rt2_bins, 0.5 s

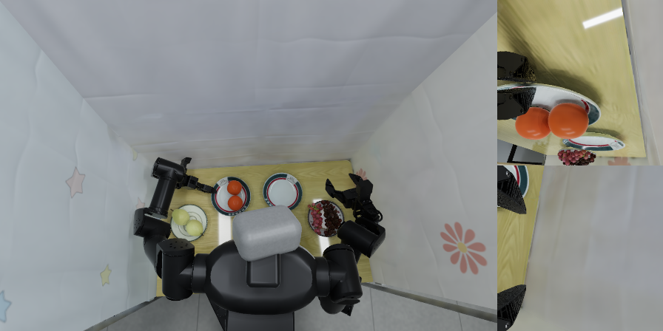R 380 -340 244, 80 21 -57, 26 -97 1, 92. L 340 204 23, -17 -79 -59, -12 -57 81, 5. Camera 57 45 1373, 30 0 -95, 3 -100 1

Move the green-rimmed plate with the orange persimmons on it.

0 128 128 128 128 128 128 0 123 124 139 128 127 118 255
